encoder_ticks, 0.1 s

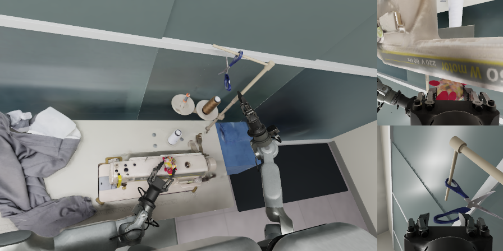R joints 122 -45 -140 88 93 -22 -52, 557 -306 500, 58 63 52, 79 -28 -55, 62. L joints 30 -47 68 -114 160 21 51, 374 -63 244, 79 -60 9, 60 80 0, 49. Camera 154 213 1092, 39 -39 -84, -17 -92 35
3435,1538,453,3048,3106,1796,1460,62,2388,1515,2817,748,3869,2287,2632,49

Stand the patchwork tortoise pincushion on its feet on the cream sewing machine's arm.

3435,1538,453,3048,3106,1796,1460,63,2385,1516,2818,748,3866,2290,2625,88
